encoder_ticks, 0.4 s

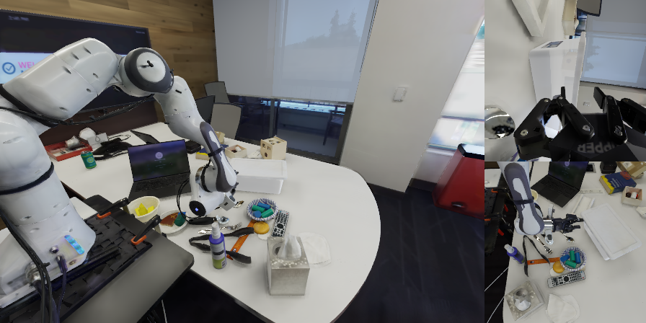R joints -7 59 -15 -117 154 101 -81, 646 -148 123, 97 16 -19, 18 8 98, 55. Camera -55 -627 654, 75 47 -46, 52 -85 -2
1967,2714,1881,720,3803,3198,1131,55

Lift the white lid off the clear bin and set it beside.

1958,2708,1889,718,3792,3207,1132,56
